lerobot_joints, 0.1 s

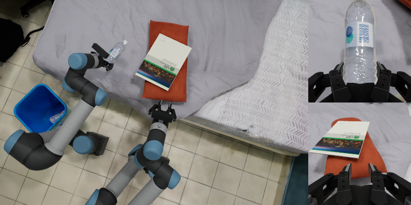R joints -202 -135 110 -115 -70 -16, 359 -159 719, 79 5 -62, 6 -100 1, 34. L joints -196 -102 99 -112 -93 7, 511 233 586, 39 -16 -91, -39 -92 0, 57. Camera 194 -158 1804, 14 5 -99, 32 -95 0
{"right_j1.pos": -201.9, "right_j2.pos": -134.7, "right_j3.pos": 110.3, "right_j4.pos": -114.7, "right_j5.pos": -70.3, "right_j6.pos": -16.5, "right_grip.pos": 40, "left_j1.pos": -195.5, "left_j2.pos": -102.1, "left_j3.pos": 99.0, "left_j4.pos": -111.7, "left_j5.pos": -92.9, "left_j6.pos": 6.8, "left_grip.pos": 67}

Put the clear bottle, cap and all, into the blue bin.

{"right_j1.pos": -201.9, "right_j2.pos": -134.7, "right_j3.pos": 110.3, "right_j4.pos": -114.7, "right_j5.pos": -70.3, "right_j6.pos": -16.5, "right_grip.pos": 40, "left_j1.pos": -195.1, "left_j2.pos": -102.4, "left_j3.pos": 98.4, "left_j4.pos": -110.8, "left_j5.pos": -93.1, "left_j6.pos": 7.1, "left_grip.pos": 20}
